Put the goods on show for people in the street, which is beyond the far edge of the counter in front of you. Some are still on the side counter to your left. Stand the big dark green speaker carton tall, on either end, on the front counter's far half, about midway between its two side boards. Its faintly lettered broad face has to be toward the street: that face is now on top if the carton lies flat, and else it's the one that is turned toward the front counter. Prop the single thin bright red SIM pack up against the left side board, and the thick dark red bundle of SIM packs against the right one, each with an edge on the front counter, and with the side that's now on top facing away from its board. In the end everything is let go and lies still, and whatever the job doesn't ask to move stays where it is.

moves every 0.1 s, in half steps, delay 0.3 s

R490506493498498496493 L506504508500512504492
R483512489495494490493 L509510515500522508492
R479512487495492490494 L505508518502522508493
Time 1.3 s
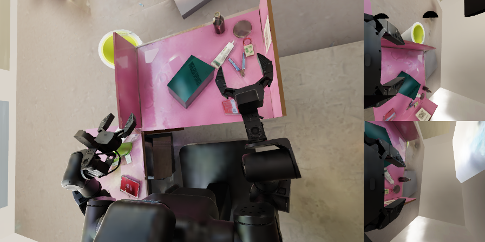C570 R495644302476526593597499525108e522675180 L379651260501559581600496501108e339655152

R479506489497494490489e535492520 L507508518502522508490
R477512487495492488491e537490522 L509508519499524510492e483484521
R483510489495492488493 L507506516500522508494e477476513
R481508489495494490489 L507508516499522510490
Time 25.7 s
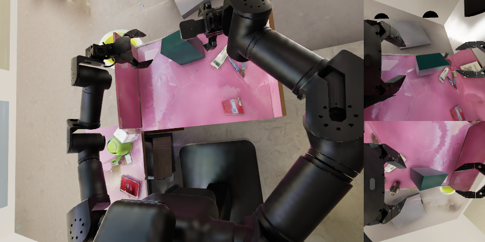C570 R461670341456584532491460591100e541598248 L398671334536583543511541410099e356626225

R624470471500516502500e592506437
R640460464502518500500e599506421
R653452452502520498500e599504405
R657444445506522498500e594504391
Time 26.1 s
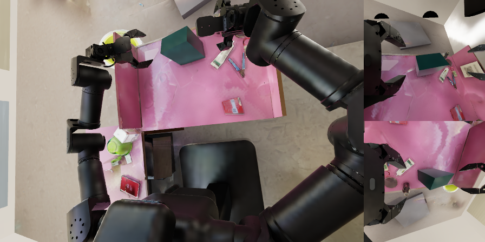C570 R478666338457584535498461592100e552598241 L398671334536583543511541410099e356626225

R662440435508524494500e587502379
R663438423509524490500e575500370
R655436416511526489500e562500365
R647436412513526487500e548498362
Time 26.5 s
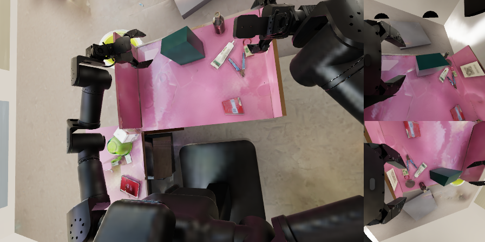C570 R509656328465583543511458590100e571599222 L398671334536583543511541410099e356626225

R629440409511524487500e531498370
R615448408509524484500e519494379
R595458415507522484500e508494394
R572466428507518486500e501494412
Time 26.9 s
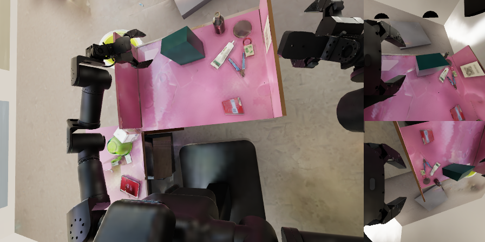C570 R540643311480582554523451584100e583599196 L398671334536583543511541410099e356626225

R553476445505512490500e498496434
R532486466502506494500e498498460
R513496487e499498486
hold
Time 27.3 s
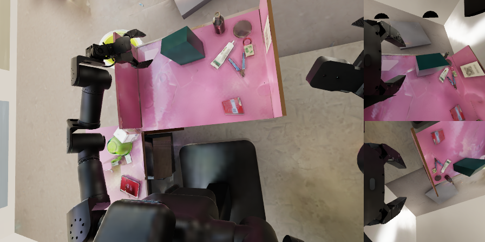C570 R559634294498580560530443577100e585598176 L398671334536583543511541410099e356626225

hold
hold
hold
L502504496498498496500e498502498
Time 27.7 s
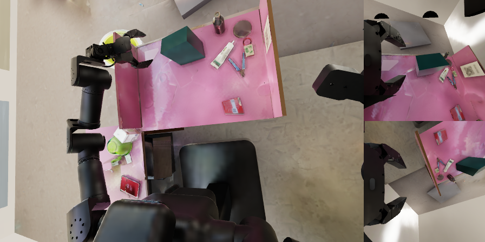C570 R560634292499580560530443576100e584598172 L398671334536583543511541410099e355627225

L513514483495492486500e487514487
L522530463489484475500e474528470
L530546438482480469500e464538458
L531556416476478469500e461540450
L530564401471480474500e461538446
L528564395469484480500e465530448
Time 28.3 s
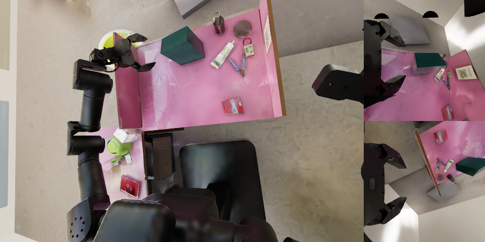C570 R560634292499580560530443576100e584598172 L401674329543580541524534409099e352629221

L523552405473488486500e472522456
L514534435484494493500e482514471
L508514472494498498500e493508486
L502506492
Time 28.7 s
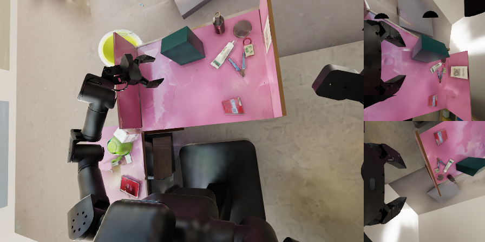C570 R560634292499580560530443576100e584598172 L407687307553579530542506410099e344636212

hold
L502504498
hold
hold
